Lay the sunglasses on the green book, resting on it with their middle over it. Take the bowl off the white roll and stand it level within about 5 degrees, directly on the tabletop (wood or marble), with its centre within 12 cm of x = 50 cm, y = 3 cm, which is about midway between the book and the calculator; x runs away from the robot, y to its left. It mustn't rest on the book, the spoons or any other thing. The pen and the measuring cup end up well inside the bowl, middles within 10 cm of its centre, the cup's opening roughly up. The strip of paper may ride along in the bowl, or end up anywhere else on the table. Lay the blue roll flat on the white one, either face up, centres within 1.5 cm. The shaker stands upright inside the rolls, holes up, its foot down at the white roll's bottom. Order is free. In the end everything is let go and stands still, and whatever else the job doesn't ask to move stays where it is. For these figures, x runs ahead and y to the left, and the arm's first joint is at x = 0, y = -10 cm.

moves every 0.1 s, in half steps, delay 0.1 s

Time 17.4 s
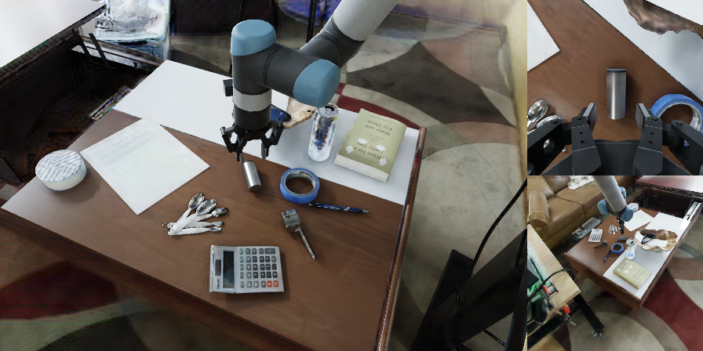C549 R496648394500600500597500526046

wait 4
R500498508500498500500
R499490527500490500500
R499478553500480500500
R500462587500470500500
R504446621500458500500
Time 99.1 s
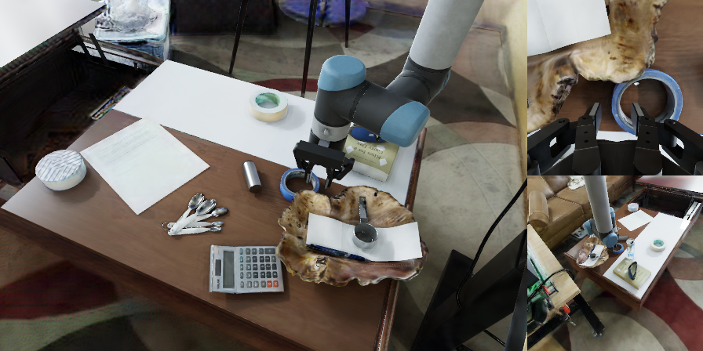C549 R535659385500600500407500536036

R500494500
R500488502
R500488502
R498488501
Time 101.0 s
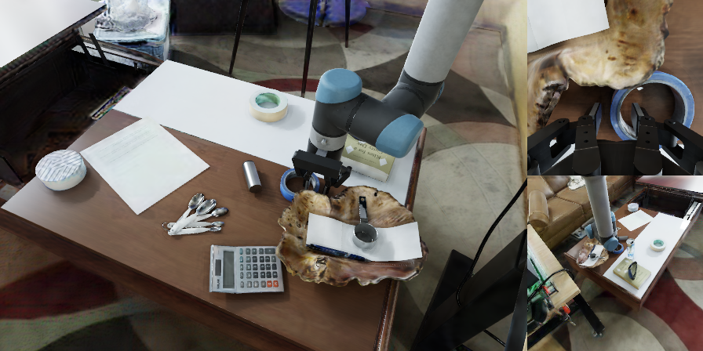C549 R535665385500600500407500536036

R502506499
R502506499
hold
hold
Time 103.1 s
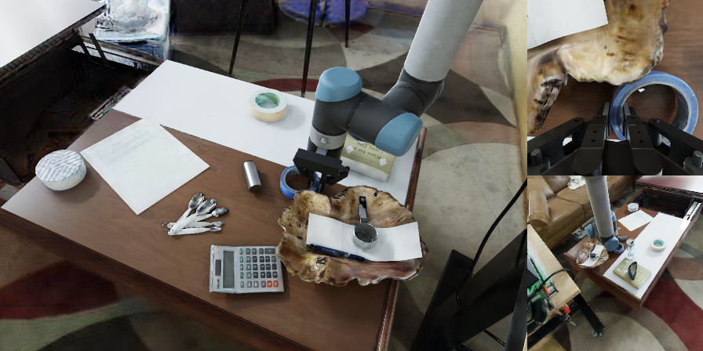C549 R535664387500600500407500536013

R494470538
R495472536
R495480526
R497486518
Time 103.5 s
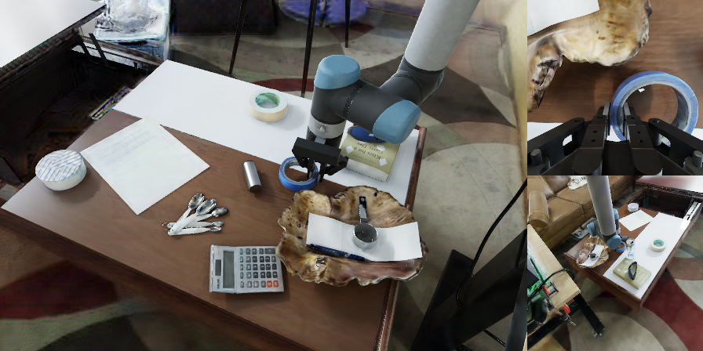C549 R534660391500600500407500536013

R499492510
R501496504
hold
hold
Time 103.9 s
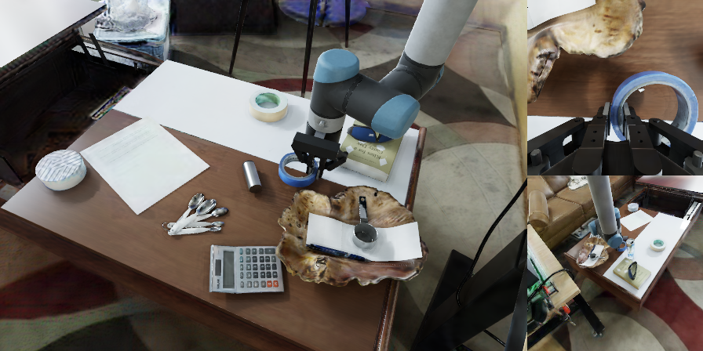C549 R534659392501600500407500536013

hold
R494478507
R483418525
R473342541500502500490
R472276551
R477248548
R487298536
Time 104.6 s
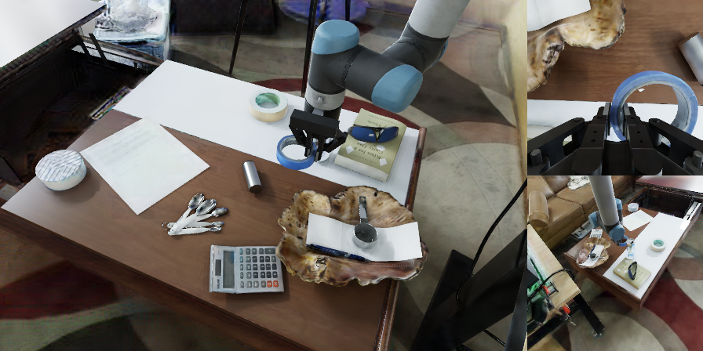C549 R531640398501600500407500536013

R494338523
R499398512
R500440506
R501468502
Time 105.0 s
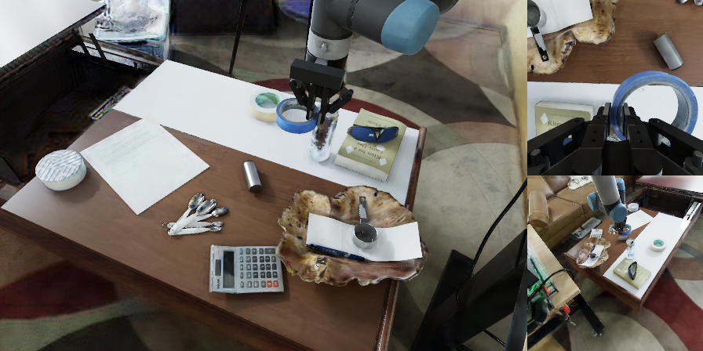C549 R530621400500600500407500536013

R500486500
R500494500
hold
hold
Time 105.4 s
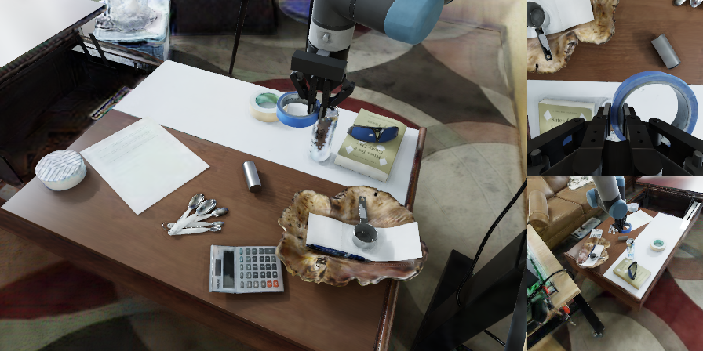C549 R530619400501600500407500536013

R496504509500502500490
R485510535
R467516574500506500490
R451524618500508500490
R440528660500510500490
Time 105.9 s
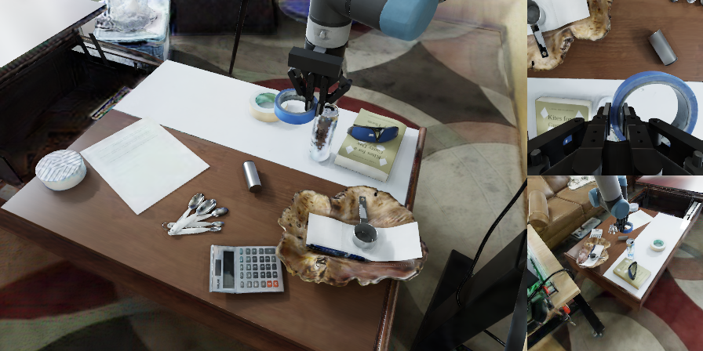C549 R528620406500600500407500538013

R435530696500512500490
R435526719500514500490
R444520727498514500490
R455514724498514500490
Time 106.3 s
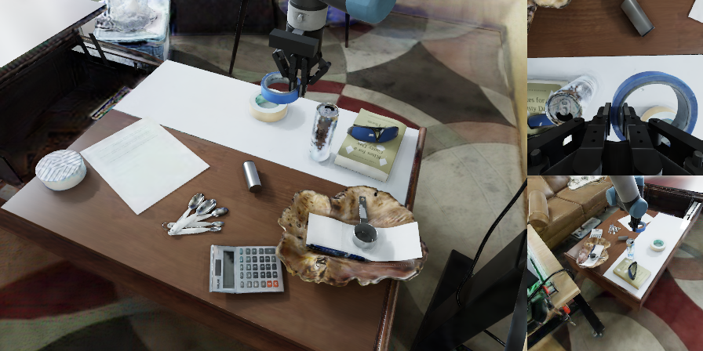C549 R519623430500600500409500542013

R468506704498512500490
R478502674500510500490
R487502629500508500490
R495504583
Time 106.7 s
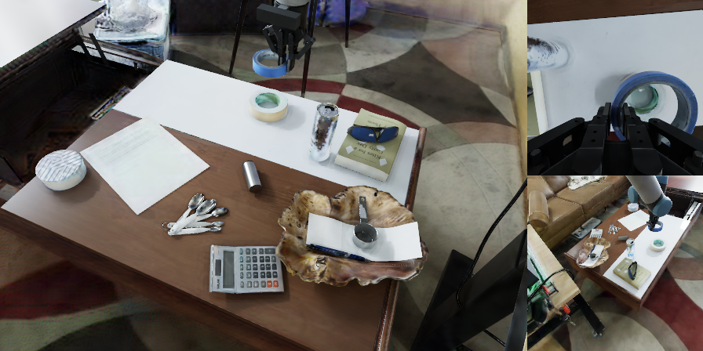C549 R515622453500600500412500547013

R498506547
R500508523
R502508509
R501508502
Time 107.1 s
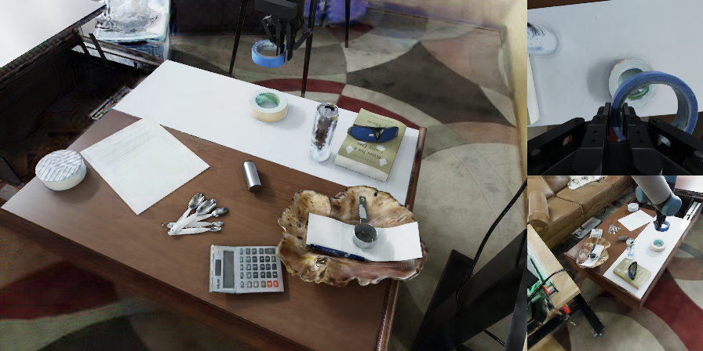C549 R515622459500600500412500548013

R502508500
R502508500
R502508499
R500504498
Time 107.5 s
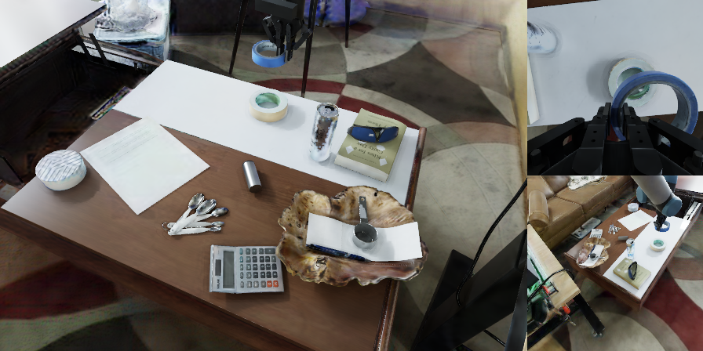C549 R515623459500600500412500548013

R500502498
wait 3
R497538503
R496628507
R500716502
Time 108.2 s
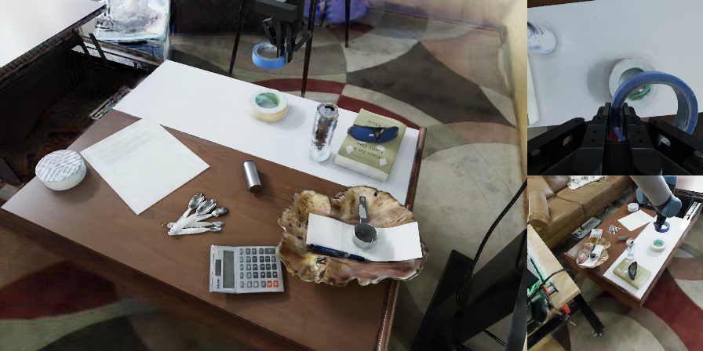C549 R515626459500600500412500548013

R503738497
R505692495
R506628493
R505572495
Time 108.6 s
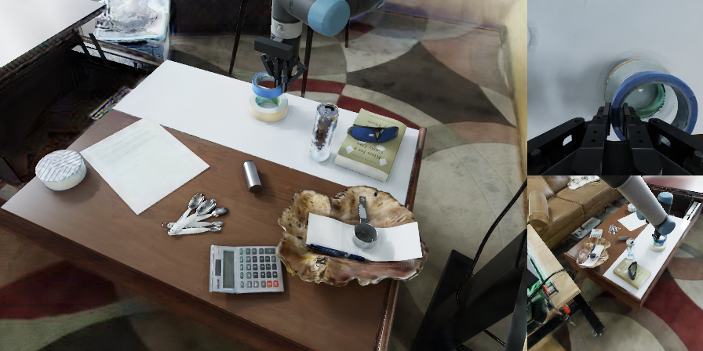C549 R515651459500600500412500548013

R502534499
R502514500
hold
R500490502
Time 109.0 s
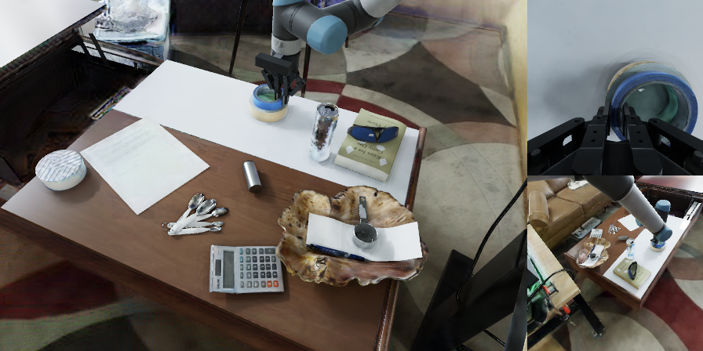C549 R516657459500600500412500548013

R500486502
R498486501
R497486503
R497488503
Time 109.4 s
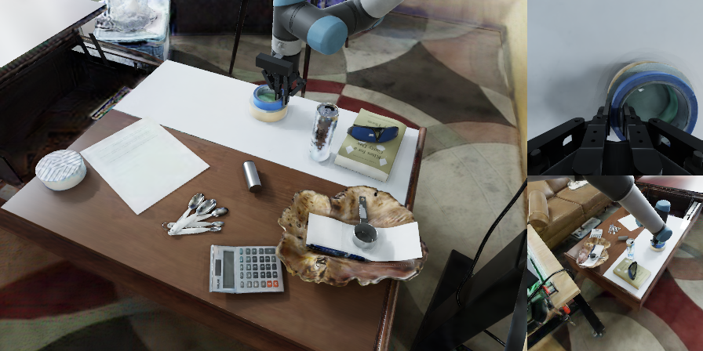C549 R516657459500600500412500548013

R498492501
R500496500
hold
hold
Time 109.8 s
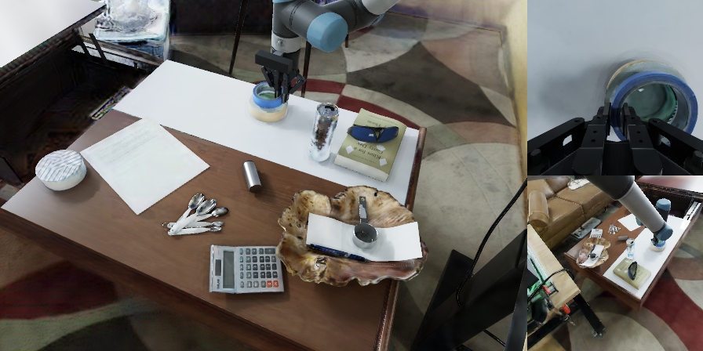C549 R516655459500600500412500548013

hold
hold
R500502500500500500540
R500502500500500500540
R500502500500500500540
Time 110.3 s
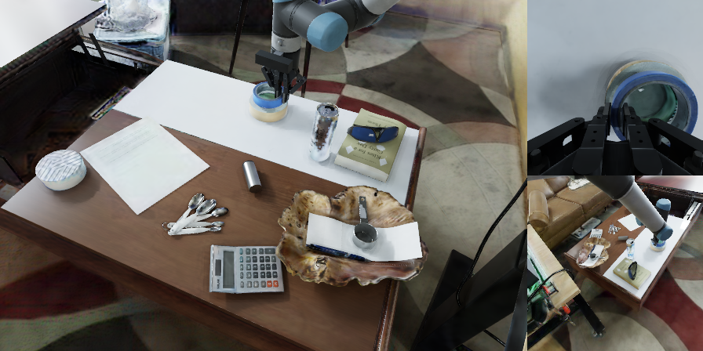C549 R516655459500600500412500548013

R500502500500500500540
R500490500500500500531
R500478500500500500516
R500468498
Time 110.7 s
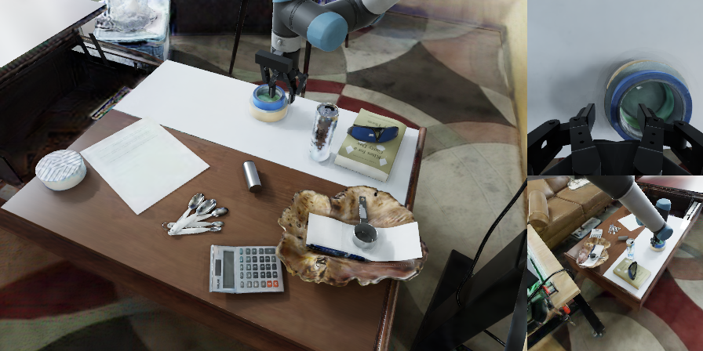C549 R516655459500600500412500548053

R500456500
R500450500
R498450501
R498450501
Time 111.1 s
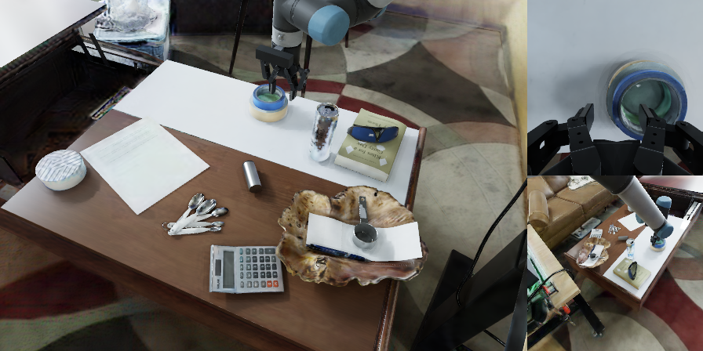C549 R516650459500600500412500548052

R498448501
R498448501
R498446501
R498446501
